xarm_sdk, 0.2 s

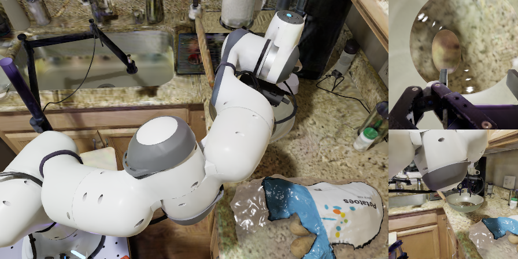R 641 222 120, -5 9 -99, -68 72 10, 75. Camera 251 -358 863, 17 57 -80, 96 -29 0
arm.set_servo_cartesian([640.8, 222.1, 119.9, 174.3, 1.3, -136.8])
arm.set_gripper_position(725)

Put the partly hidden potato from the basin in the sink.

arm.set_servo_cartesian([653.6, 200.9, 114.8, 180.1, 0.0, -135.8])
arm.set_gripper_position(727)
